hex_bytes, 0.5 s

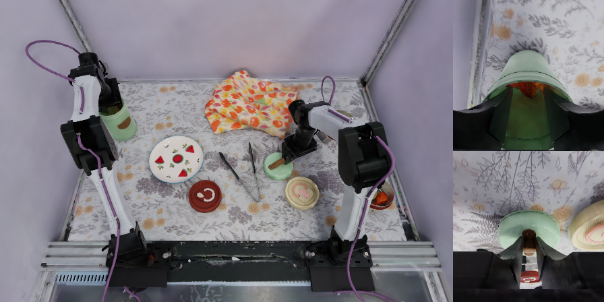R 206 896 508, -1 100 -1, 42 0 -91, 20. L -440 815 687, -12 89 44, 96 -1 28, 47. Camera 937, -1 86 52, 100 2 0

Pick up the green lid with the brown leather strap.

8008018097FD7E8804FFF9388365D27E494582D763
